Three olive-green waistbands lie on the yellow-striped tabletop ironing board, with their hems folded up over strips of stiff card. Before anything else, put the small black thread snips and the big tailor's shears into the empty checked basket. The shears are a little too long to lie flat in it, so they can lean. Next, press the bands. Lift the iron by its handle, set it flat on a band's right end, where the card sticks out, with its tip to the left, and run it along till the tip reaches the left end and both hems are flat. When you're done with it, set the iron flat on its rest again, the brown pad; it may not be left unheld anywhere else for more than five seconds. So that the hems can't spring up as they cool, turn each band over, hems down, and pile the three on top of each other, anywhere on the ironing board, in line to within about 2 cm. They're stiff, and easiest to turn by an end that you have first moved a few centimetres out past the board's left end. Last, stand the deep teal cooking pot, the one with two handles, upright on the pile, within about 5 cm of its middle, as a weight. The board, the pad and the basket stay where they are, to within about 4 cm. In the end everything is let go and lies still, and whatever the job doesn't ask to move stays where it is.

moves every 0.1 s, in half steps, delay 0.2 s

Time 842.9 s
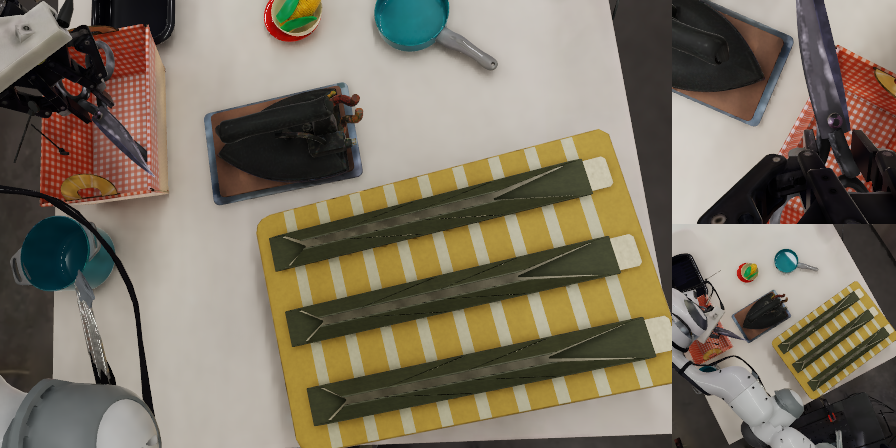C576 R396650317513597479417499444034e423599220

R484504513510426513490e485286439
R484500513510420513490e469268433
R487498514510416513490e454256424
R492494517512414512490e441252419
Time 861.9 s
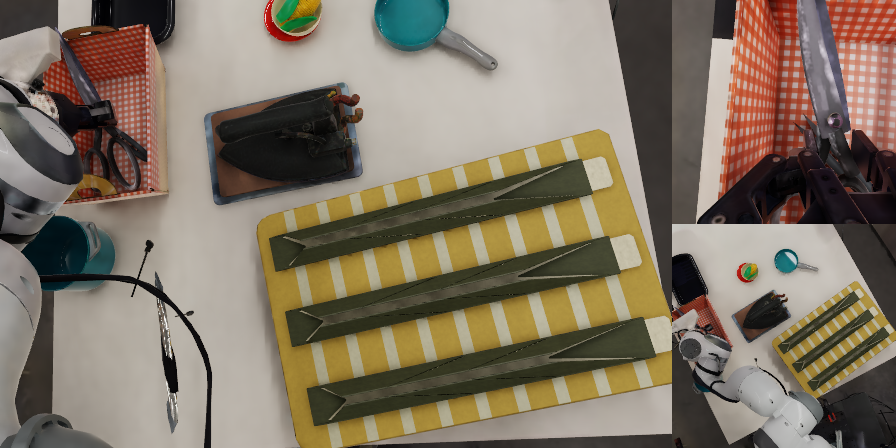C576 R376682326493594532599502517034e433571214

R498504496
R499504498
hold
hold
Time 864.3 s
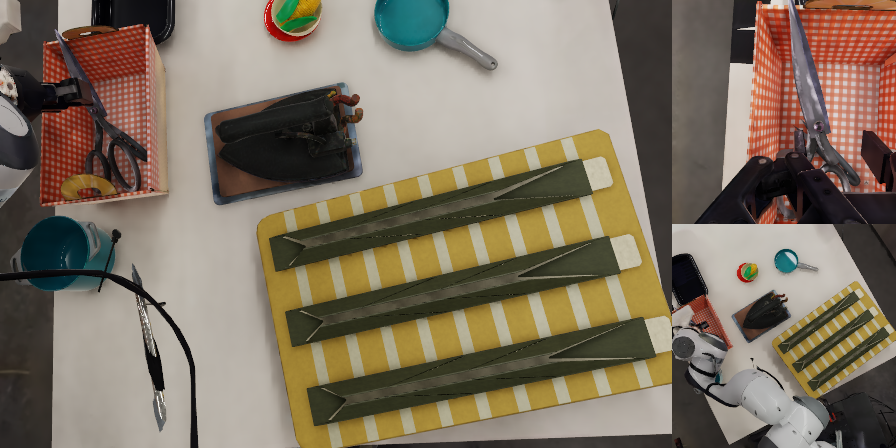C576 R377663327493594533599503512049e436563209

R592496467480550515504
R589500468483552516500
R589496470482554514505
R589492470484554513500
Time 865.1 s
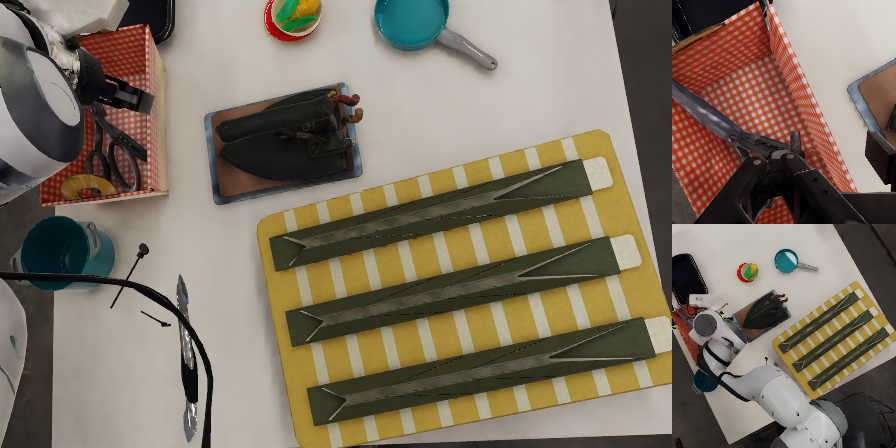C576 R404659324496598521592512462054e444556205

R552490475490536507500
R551490476490534507500
R561490476488540507500
R573490477488548507500
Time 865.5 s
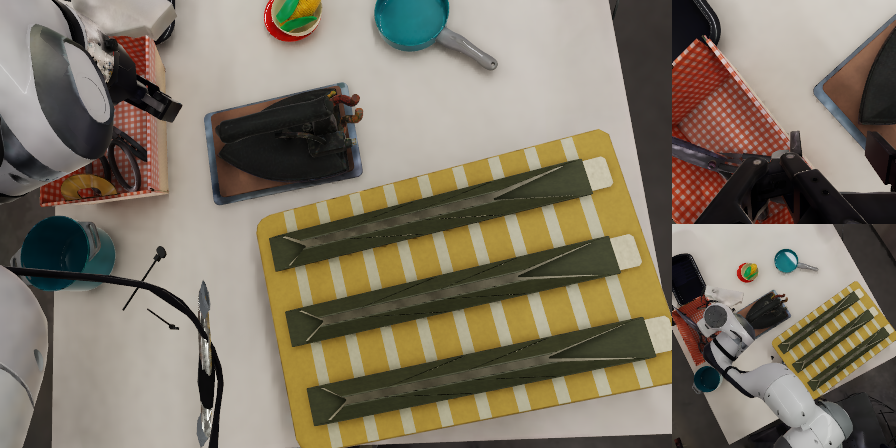C576 R414659323498599517581512443054e446554204

R584488479488552507505
R587488480488554507505
R585486481488556507505
R582486484488556507500
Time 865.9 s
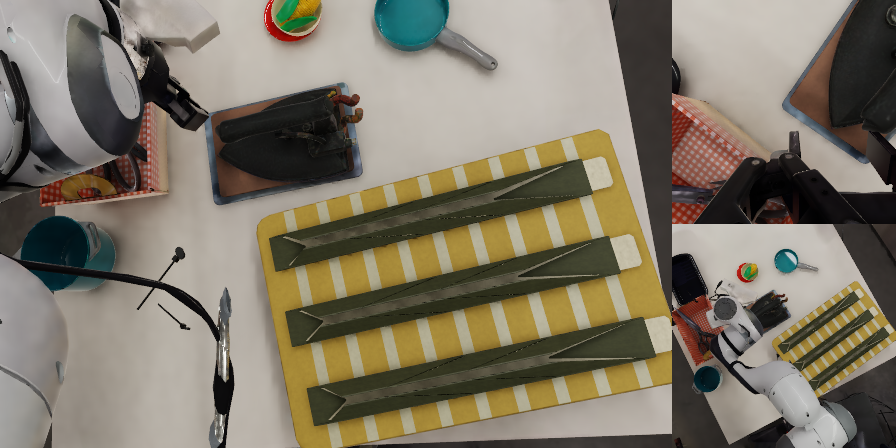C576 R425659321500599512566509425058e448554203

R575486487490552507500
R563486490490546507500
R551488493492540506500
R529488496494528507500
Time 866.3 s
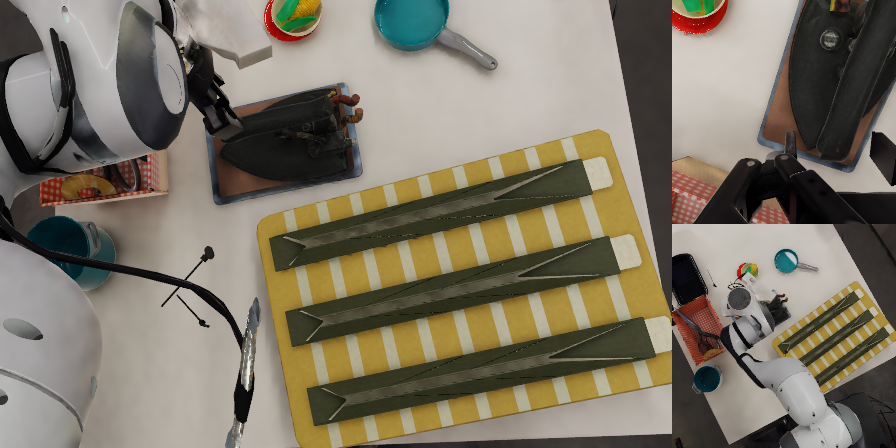C576 R439659318502600506543505410061e450553202

R522490499496522506500
R517492499496520506500
R518492501496518506500
R516492502497516508500
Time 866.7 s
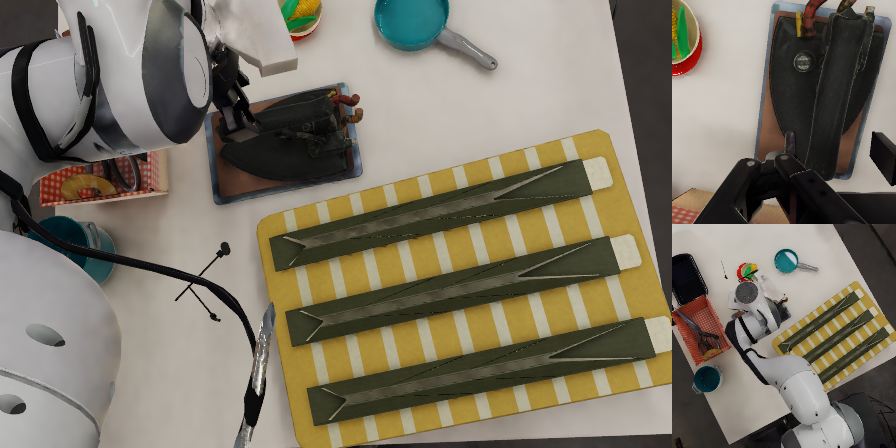C576 R446658317502600503530502404061e452553202

R515494504497516508500
R515494504497516508500
R515496504496514506500
R511498506499512507500
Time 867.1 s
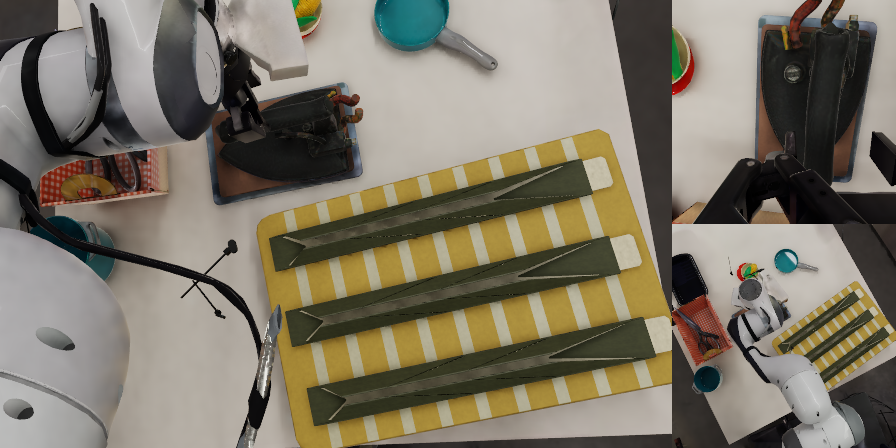C576 R449658316503600501522500402061e452553202

R503498507499508507500
R499500507499506507500
R495500509499504507500
R493500509501502506500
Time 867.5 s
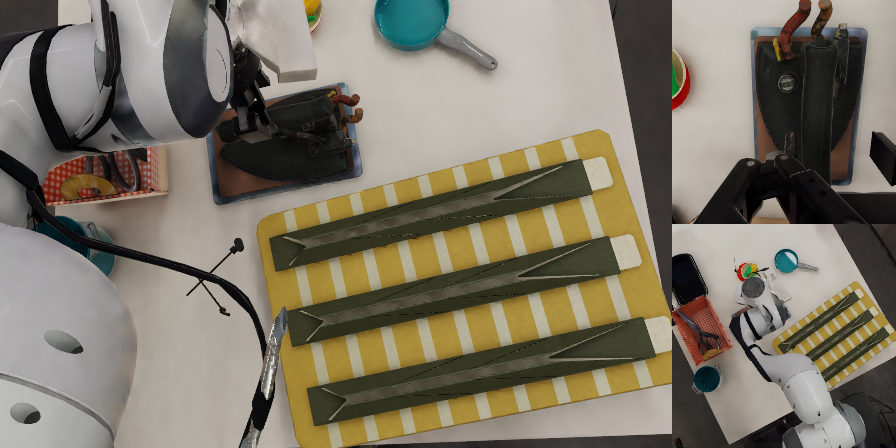C576 R452657316503600500517499401061e453553202

R493500509501502506500
R493500509501502506500
R495500509501502506500
R499500507
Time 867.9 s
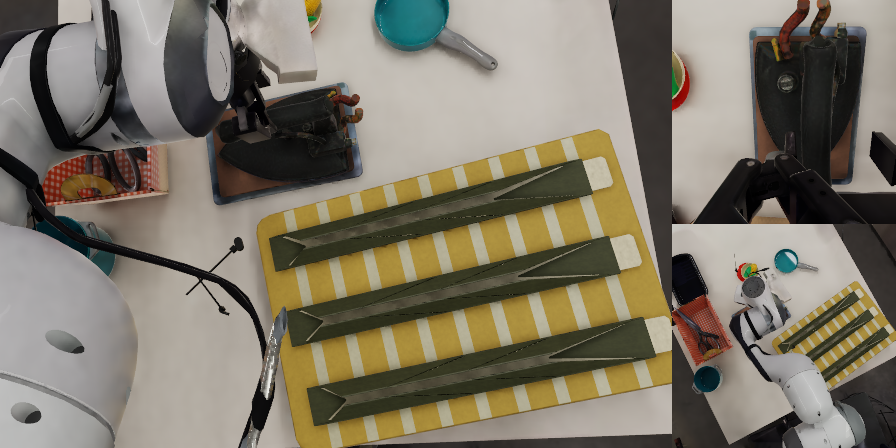C576 R451657316502600500516499401061e453553202

R502500504
hold
hold
hold
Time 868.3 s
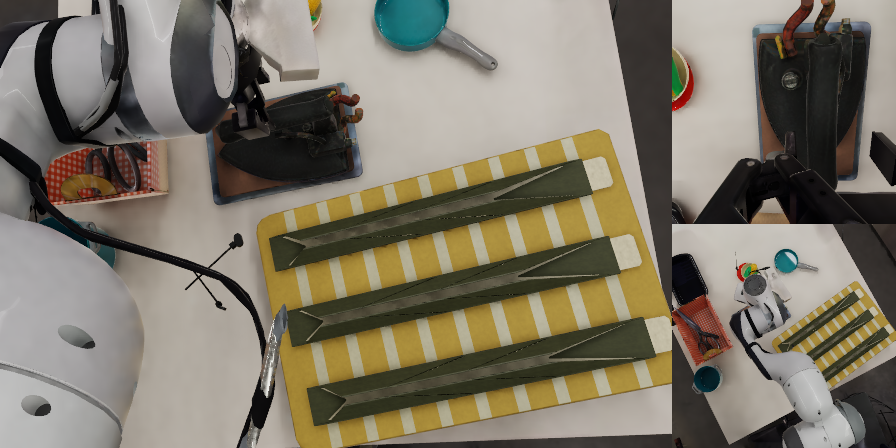C576 R451657317500600500514500401061e453554203

hold
hold
R497524499
R497544499
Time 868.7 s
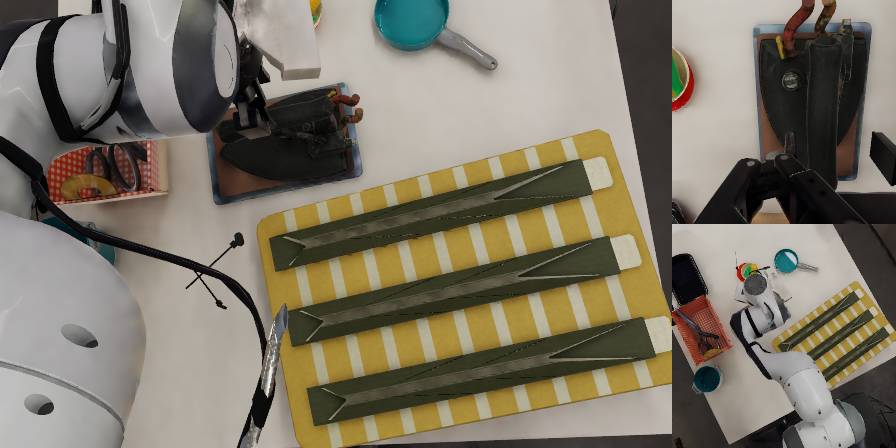C576 R451657317500600500515500401061e453554203

R498546501
R499552503
R499548507
R501544508
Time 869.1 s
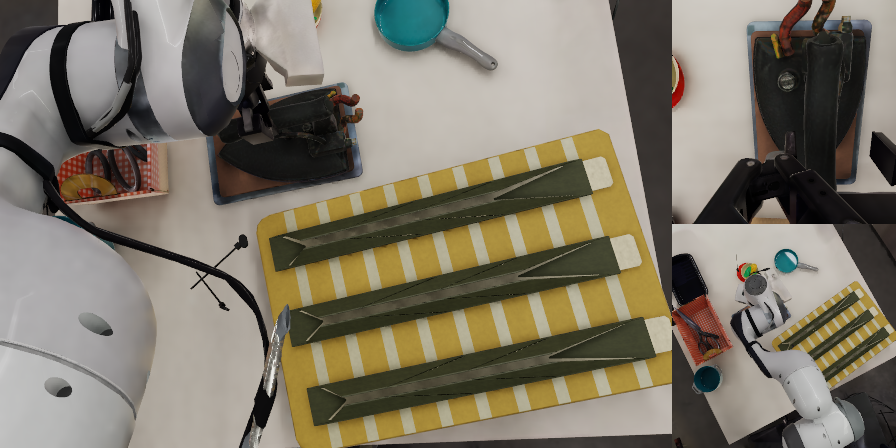C576 R451662316499600498515498401061e453556204

R501532506
R502528506
R502524506
R504524505506500498500
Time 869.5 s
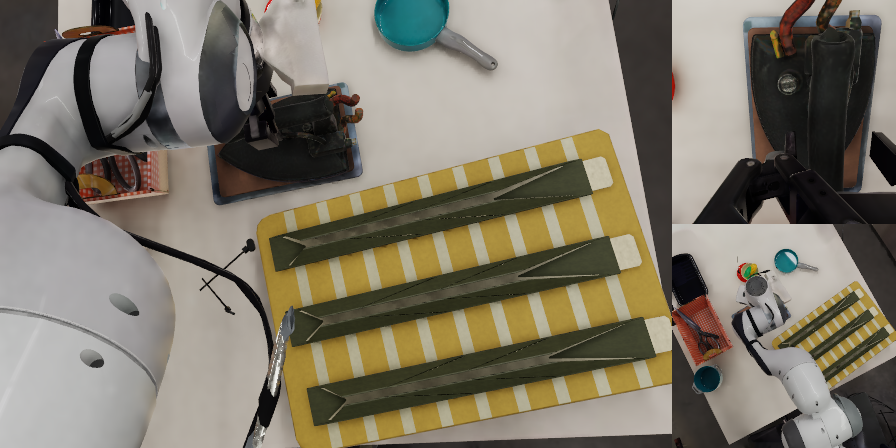C576 R450668317498600497515498401061e454558206

R504524505505500496500
R504520505505500496500
R506520504505500496500
R506520504505500496500
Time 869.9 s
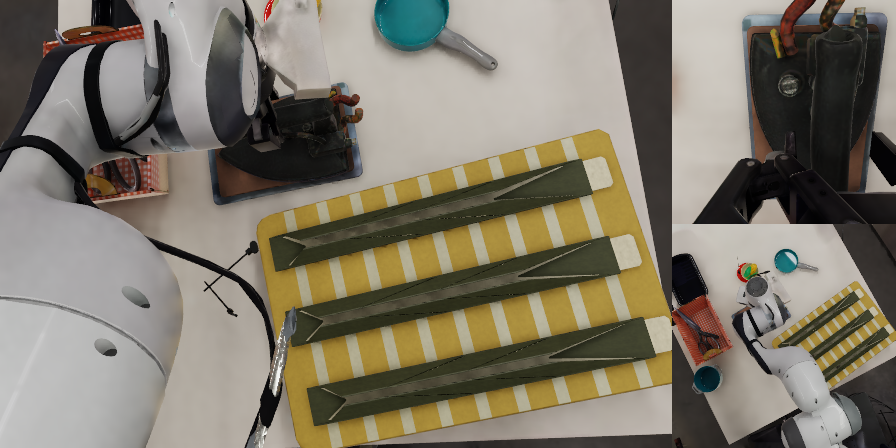C576 R450671317498600497515498401061e454560207

R506518504505500496500
R506514504505500496500
R507510506507500495500
R507506506507500495500
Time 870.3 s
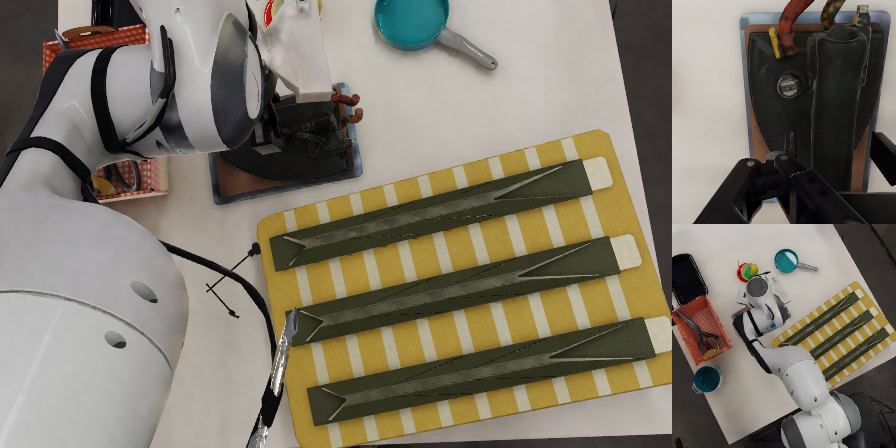C576 R450673317498600497515497401061e454560208

R507504506507498495500
R506504499505498496500
R505504496
R504502494
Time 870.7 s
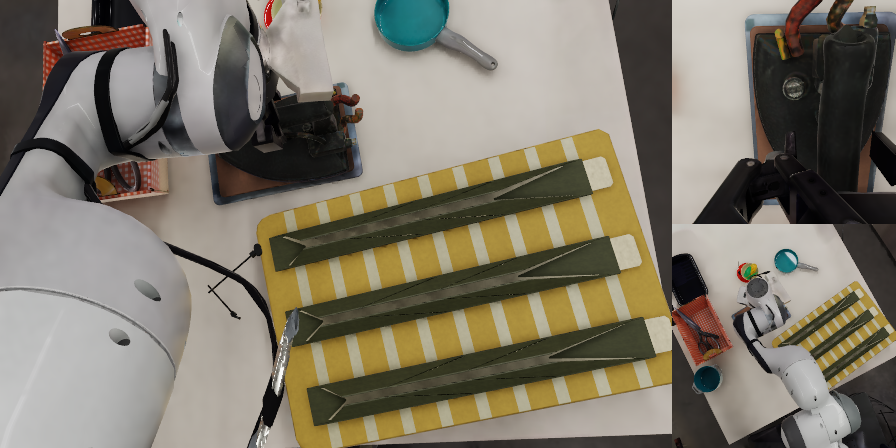C576 R450673318498600499515499401061e454561208

R502498495
R500494496
R500492496
R500492496
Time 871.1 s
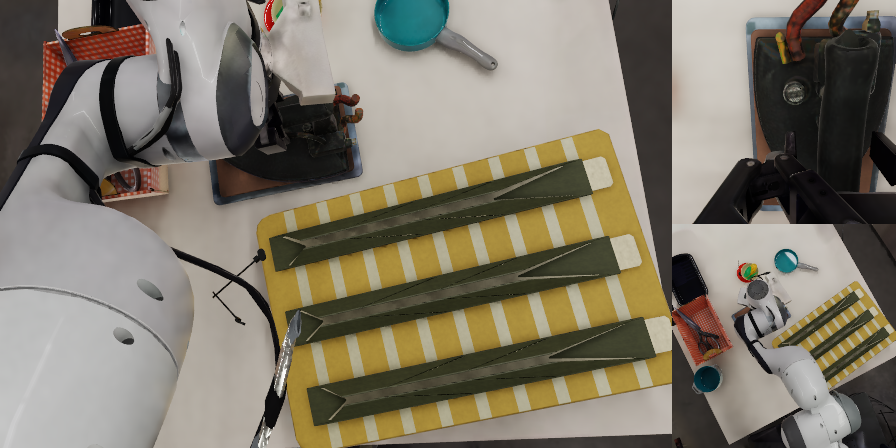C576 R451675318499600500516500401061e454561208

R500494496
R500496496
hold
hold
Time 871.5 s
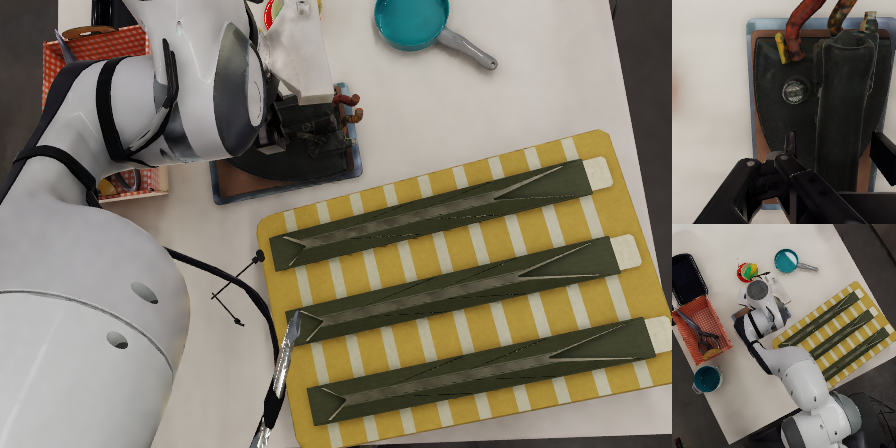C576 R451674317499600500516500401061e454560208

hold
hold
hold
R499500503500502500460
R499500503500502500460
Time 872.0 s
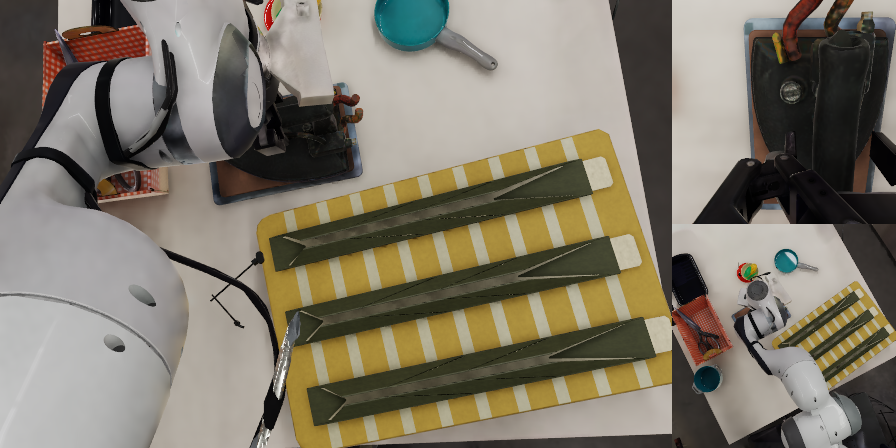C576 R451674317500600500516500401061e454560207

R499500503500502500460
R499500503500500500460
R499500503500500500464
R500502500498500501470
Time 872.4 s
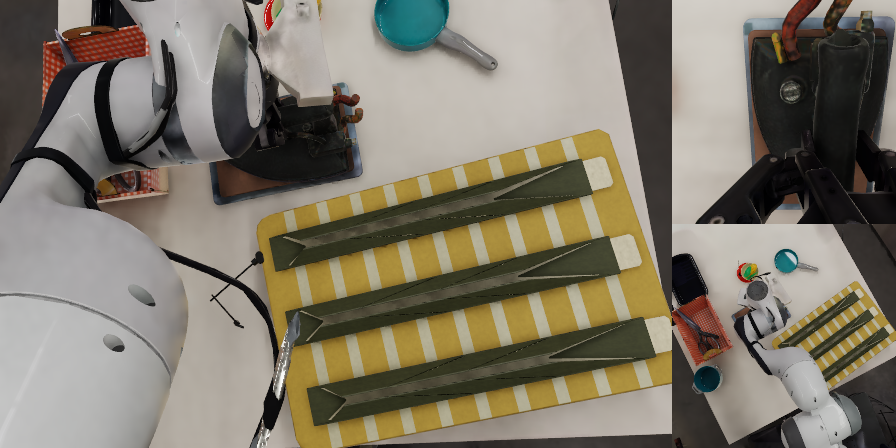C576 R451674317500600500516500401034e454560207

R500502500498500501470
R500502500498500501470
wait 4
R500482500
R500462500
R500428500
R500392500
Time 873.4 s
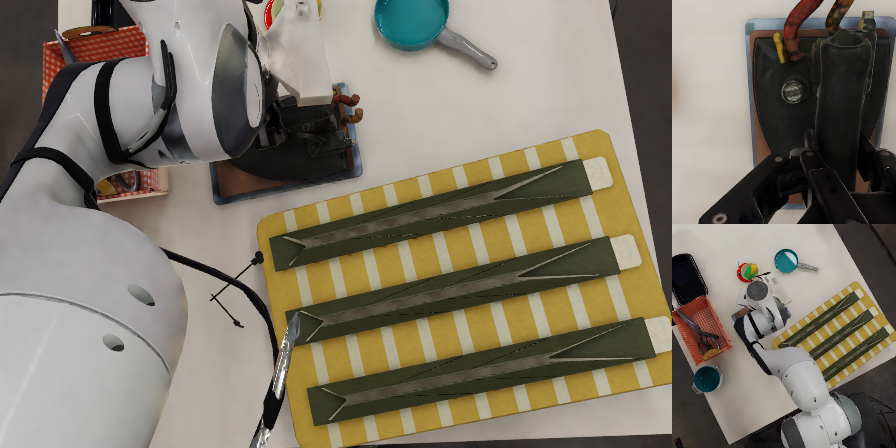C576 R451673317500600500516500401031e454560207

R499354503
R498358512
R495334519509500500490
R494358520510500502490
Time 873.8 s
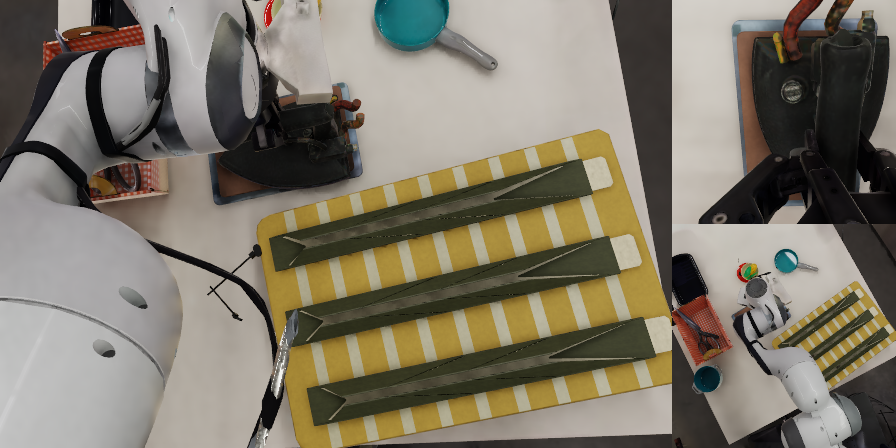C576 R452670315500600495515495401031e454559207

R490348517510498502490
R489336516508498503490
R489356516508498503490
R489378516511498504490
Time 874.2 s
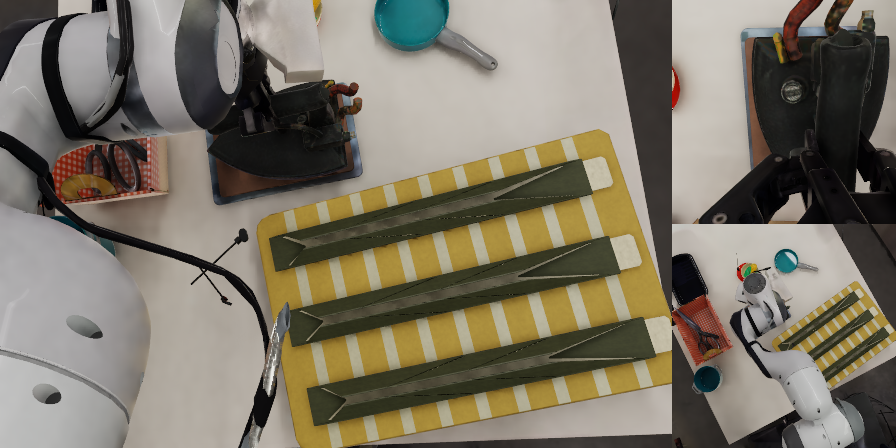C576 R452658315501600496515495401031e453555204

R490406517511498504490
R489426516509498505490
R491432515508498503490
R491432515509498505490
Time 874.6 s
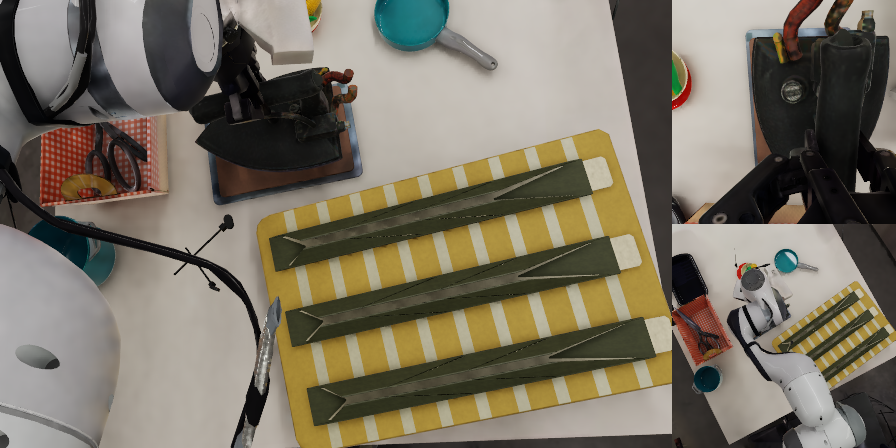C576 R452650315501600496514496401031e452553202

R491436515508496503490
R496448511508496503490
R500470504
R503492501
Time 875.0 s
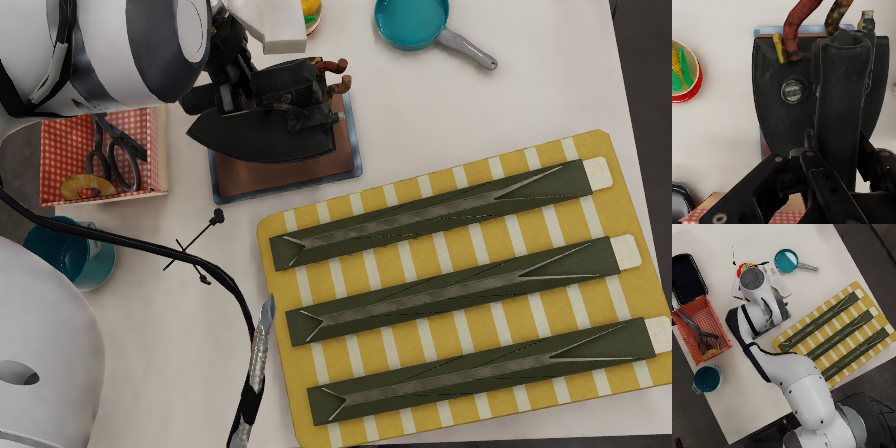C576 R451644317500600498515498401031e452552201

R506510498
R504518498
R500518500
R498514501
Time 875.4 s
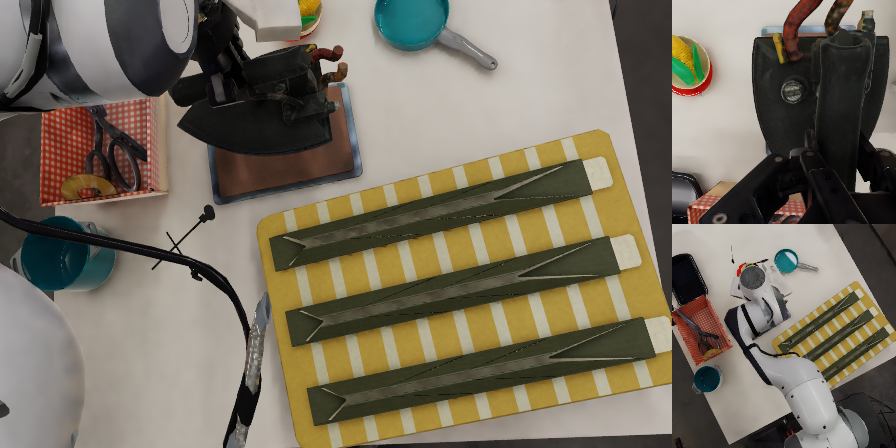C576 R451639317500600500516500401031e452550199

R495508504
R496502506
R499498507
R501498508
